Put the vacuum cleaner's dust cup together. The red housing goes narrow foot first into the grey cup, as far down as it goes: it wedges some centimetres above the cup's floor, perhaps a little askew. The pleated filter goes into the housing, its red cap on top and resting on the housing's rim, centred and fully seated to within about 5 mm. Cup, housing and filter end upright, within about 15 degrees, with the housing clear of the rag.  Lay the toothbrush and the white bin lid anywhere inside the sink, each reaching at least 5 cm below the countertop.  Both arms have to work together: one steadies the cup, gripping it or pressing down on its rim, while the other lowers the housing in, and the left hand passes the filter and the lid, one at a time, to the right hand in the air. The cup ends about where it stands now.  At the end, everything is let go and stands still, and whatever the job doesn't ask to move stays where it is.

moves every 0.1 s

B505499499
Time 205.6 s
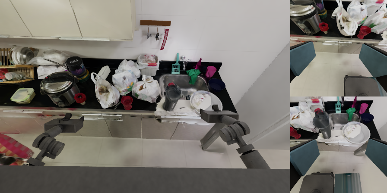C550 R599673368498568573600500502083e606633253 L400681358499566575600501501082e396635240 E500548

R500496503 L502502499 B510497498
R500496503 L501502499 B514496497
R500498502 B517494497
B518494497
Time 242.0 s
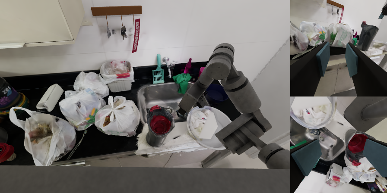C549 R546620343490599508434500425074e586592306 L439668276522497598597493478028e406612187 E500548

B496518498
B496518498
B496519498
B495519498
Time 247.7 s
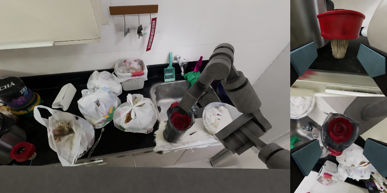C550 R550627343490599508435500424074e590598306 L354690301476503597597500524075e384629211 E500548

L494502528
L495501522
L496500517
L498501511
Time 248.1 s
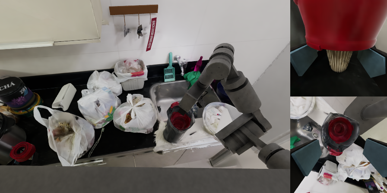C550 R550627343490599508435500424074e590598306 L352691309476503597597500524075e383631217 E500548

L499501507
L499501503
hold
hold
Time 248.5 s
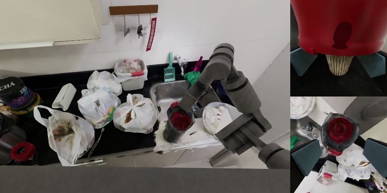C550 R550627343490599508435500424074e590598306 L351691311476503597597500524075e383631219 E500548

hold
L501500500499501500494
L500500500499501500494
L500500499500500500489
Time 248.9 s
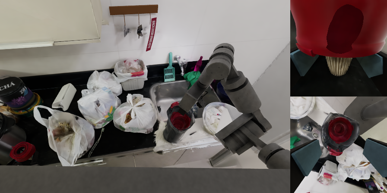C550 R550627343490599508435500424074e590598306 L352691311477504597597500523068e383631218 E500548

L500500500500500500489
L500501500500500500489
L500501500500500500489
L500500501500500500489
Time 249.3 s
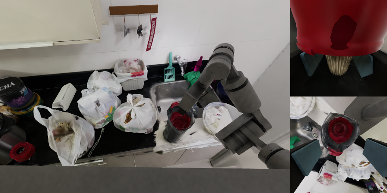C550 R550627343490599508435500424074e590598306 L351691311476503597597501524052e383631218 E500548

L500500500500500500489
L500501500500500500489
L500501500500500500489
L500500500500500500494
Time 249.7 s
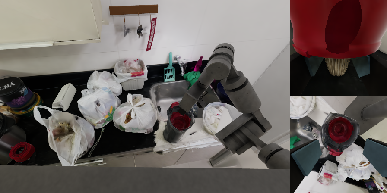C550 R550627343490599508435500424074e590598306 L351691311476503597597500524049e383631218 E500548

L500500500500500500494
L500501500500500500494
L500501500500500500504
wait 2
L501496497
L502493493
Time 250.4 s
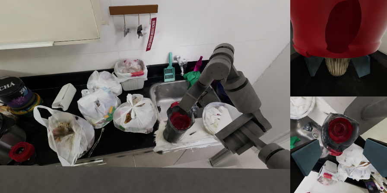C550 R550627343490599508435500424074e590598306 L352690311477504597597500523049e382630216 E500548

L503489481
L506486472500501500500
L508491457500504500500
L509497446500505500500
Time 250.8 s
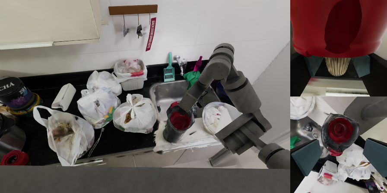C550 R550627343490599508435500424074e590598306 L355685296480502598598500520049e382625204 E500548

L510500442499505500500
L512499441499505500500
Re506498502 L524500447499507500500
Re506498502 L535501454499509500500
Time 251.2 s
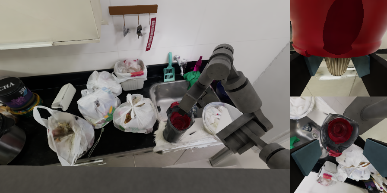C550 R549628343490599508435500424074e591598307 L363684272490503599600501510049e383620195 E500548

L545502466499510499500
L553503476499511499500
L555503479500511500500
L556503481500511500500e518503495
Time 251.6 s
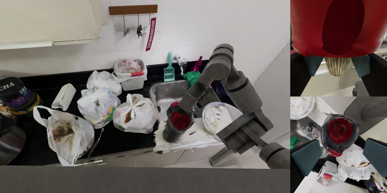C550 R550628343490599508435500424074e591598307 L387685261508503600600500492049e387620192 E500548

L558503486500511500500
L558502491500511500500
L558501500500512500500
L558501506500512500500
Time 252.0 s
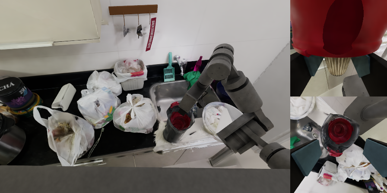C550 R550628343490599508435500424074e591598307 L412685259526503597597501474049e393620190 E500548

L558500510500512499500
L558499513500512499500
L557499514500512500500
L557499514500512500500
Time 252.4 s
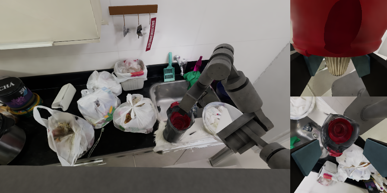C550 R550628343490599508435500424074e591598307 L435686263542504591591500458049e396620190 E500548

L555497518501511500500
L554495522501509500500
R497501496 L552493525500508499500
R495501493500498500500 L551492528500508499500
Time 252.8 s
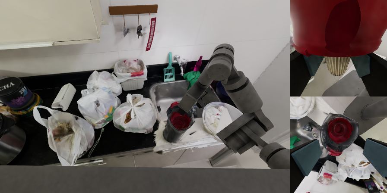C550 R549627342490599508435500424074e590598306 L463684274557504582582500443049e402624194 E500548

R489503485499496499500 L551492529500507500500
R484505477498496498500 L551491530500507500500
R477506468498495497500 L550491530501507499500
R473508462498494496500 L550491530501507499500
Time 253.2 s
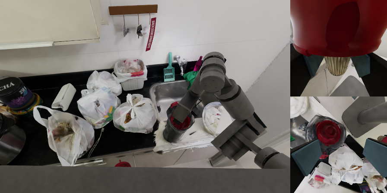C550 R541629331494600505441500420074e584600304 L485680286565504575576500434049e410629201 E500548

R470508459497492496500e479503493 L551491530500507500500
R469508457497492496500e480500494 L551490530501507500500
R474513464498494496500 L548491528501507499500
R476518469498495498500 L544492526500507499500
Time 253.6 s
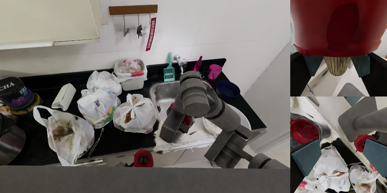C550 R529634314499600501449500414074e575602300 L507677298573504568568500427049e419634214 E500548

R482521477499497499500 L537493522500505500500
R486524484e503505497 L532494519501504500500
R490521489e508501502 L526495516501504500500e509505526
R498510497 L512498508e501503514
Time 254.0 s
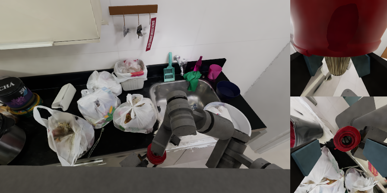C550 R523642308500600500451500413074e574604298 L519674306577504563563500422049e425636224 E500548

R500502500 L503499501
R500501500
hold
hold
R499503499
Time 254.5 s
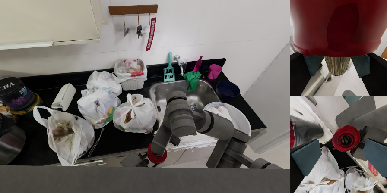C550 R523643308500600501451500413074e574605298 L520674306578503563563501422049e425636225 E500548

R498506499
R495514497
R492521495e504502500
R493523494e506501502
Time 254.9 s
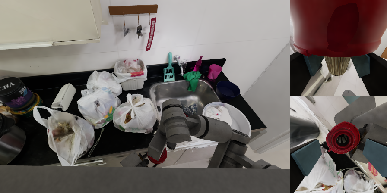C550 R520648306499600500451500413074e575606297 L520674306578503563563501422049e425636225 E500548

R495523497
R497520498
R500516498
R501511499
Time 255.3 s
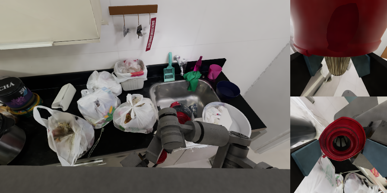C550 R519657305499600501450500413074e576608296 L520674306578503563563501422049e425636225 E500548

R500507500e505495506
R500503500e504494507
R502500502
hold
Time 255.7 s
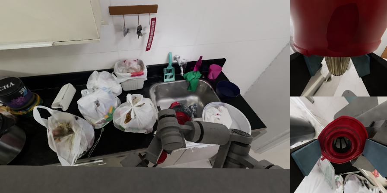C550 R519658305500600500451500413074e578606297 L520674306578503563563501422049e425636225 E500548

hold
R500502499
R500503500
R500503500
R500503500
R500503500e503495506
R500503500e504494507
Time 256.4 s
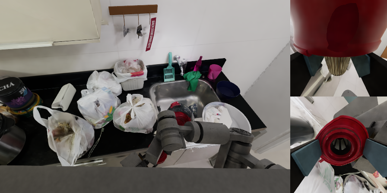C550 R519660305500600500451500413074e578606298 L520674306578504563563501422049e425636225 E500548

R501503501
R500503500
R500503500
R500500500
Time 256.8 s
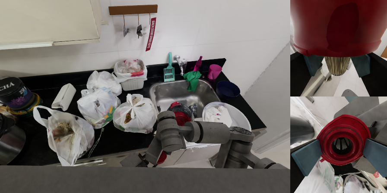C550 R519660305500600501451500413074e579605298 L519675306578504563563501422049e424636225 E500548

R500500500
hold
hold
R500500500500500500493
R500500500500500500493
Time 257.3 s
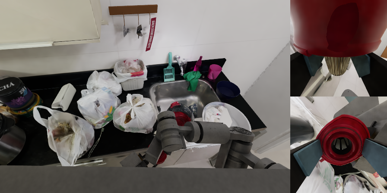C550 R518660305499600500451500413071e579605298 L519675306578504563563501422049e424636225 E500548

R500501500500500500485
R500501500500500500485
R500500500500500500485
R500500500500500500485
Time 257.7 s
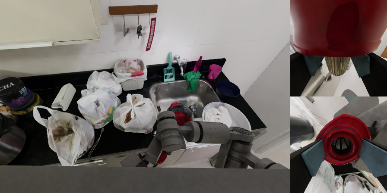C550 R518660305499600501451500413058e579605298 L519675306578504563563501422049e424636225 E500548

R500501500500500500485
R500501500500500500493
R500500500500500500493
R500500500500500500493
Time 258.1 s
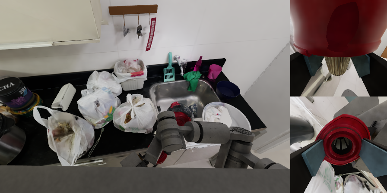C550 R518660305499600501451500413058e579605298 L519675306578504563563501422049e424636225 E500548

hold
hold
hold
L500500500500500500524
L500500500500500500524
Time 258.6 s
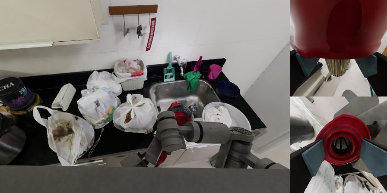C550 R518660305499600501451500413058e579605298 L519675306578504563563501422067e424636225 E500548

L500500500499500500511
hold
hold
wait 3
L496501497
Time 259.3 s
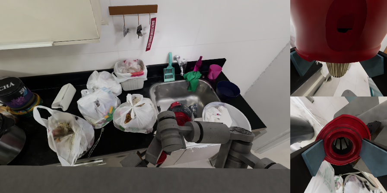C550 R518660305499600501451500413058e579605298 L519674306578504563563500422072e424636224 E500548

L492501494
L484501487
L477501481
L467503474500499500500
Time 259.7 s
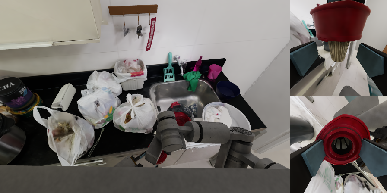C550 R518660305499600501451500413058e579605298 L513674301578504563563500422072e418636219 E500548

Re502495505 L459503469
Re502495505 L453504470500496500500e466491470
L450503472500493500500
R500496500 L450503472500493500500
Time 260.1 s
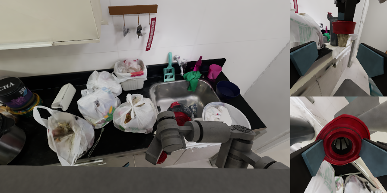C550 R519660305500600501451501413058e579604299 L490675287573502569569500427072e404631204 E500548

R500491500 L450504473500493499500
R499479500 L450504473500492500500
R499469499 L449504473500492500500
R499458500 L449504474500493499500
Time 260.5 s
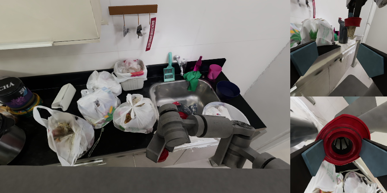C550 R519652305500600500451500413058e578601301 L470675277564500576576500436072e396624195 E500548

R499449501 L450504474500493500500
R502447506501497501490 L449503476499492500500
R506447511501495501490e491475511 L448503478499491500500
R518458525500487500490e505479512 L446503485498489501500
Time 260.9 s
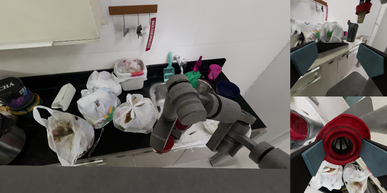C550 R522627309500600500458500409058e575590307 L444676267552501585585500448072e389617188 E500548

R526470535500479500490 L444502491497487502500
R530479539501479500490 L443501492497486502500
R530485539500478500490 L444501493497486501500
R529492536500477500490e518498505 L444501493497486501500
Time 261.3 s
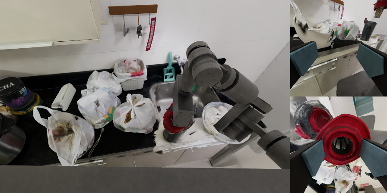C550 R534619324500600500488500401058e583583312 L422677264535505594594499465072e386612183 E500548

R527497534500477501490 L444501493497486501500
R526499533500478500490 L444501495497486501500
R526500534501478500490 L443501498496486501500e503490491
R519509526500482501490 L447498511495487501500e503489490
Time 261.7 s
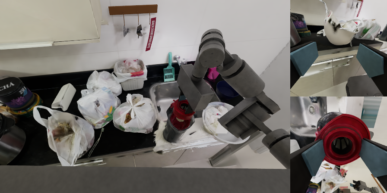C550 R547620340500600500528500404058e590584313 L394677263511512599599500489072e386606179 E500548

R514518518500488500490 L450495523495487501500
R507527509500494500490e504518493 L458493527496489500500
R501533502e498526489 L464493529496491500500
R498531500 L469494526496492500500
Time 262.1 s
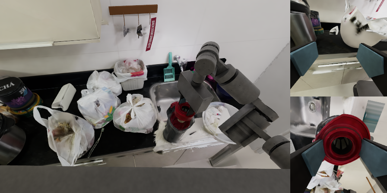C550 R550630343500600500535500406058e592590311 L378675274496518598600500504072e385603177 E500548

R499527500 L474494522497493500500
R499524500 L480496517498494500500
R499521500 L484496514499496500500
R499513501 L489498509499497500500
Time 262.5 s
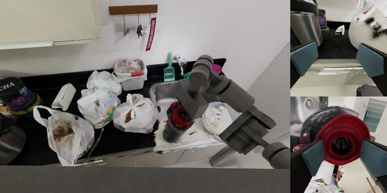C550 R550642343499600499535499406058e593597307 L368673281487523597599500513072e387604177 E500548

R499507501 L494499506
R499502501e497504498 L498500503
R498499501e497503499
R497499501
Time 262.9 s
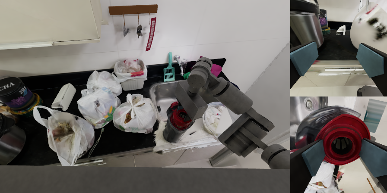C550 R550643343500600500535500406058e592598306 L367673283487523596599500514072e387604177 E500548

R498499501
R498499501
R499499502
hold
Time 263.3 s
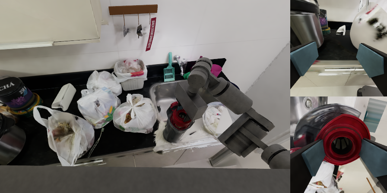C550 R550643343499600499535499406058e592598306 L367673283486523596599500514072e387604177 E500548

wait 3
R500501500
R500502500
R500503500
R500503500
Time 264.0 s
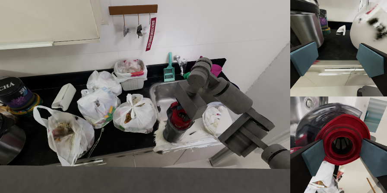C550 R549644343499600500535500406058e592598306 L367673283486523596599500514072e387604177 E500548

R499503500
R500503500
R500503500
R500503500
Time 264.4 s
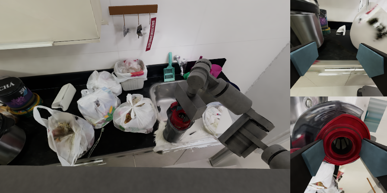C550 R549645343499600500535500406058e592599306 L367673283486523596599500514072e387604177 E500548

R500503499
R500503500
R500503500
R500503500
